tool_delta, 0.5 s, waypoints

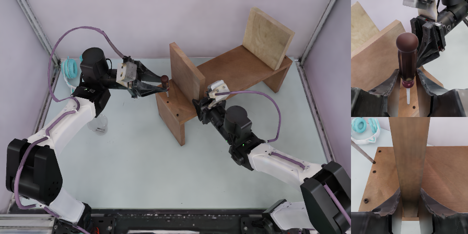R 56 721 528, -53 2 85, 85 -1 53, 19. L -51 618 510, 100 -1 -7, -7 37 -93, 22. Camera 949, -2 84 54, 100 2 0

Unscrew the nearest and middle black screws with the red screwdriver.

R500500500500500500481 L486507499500499496478
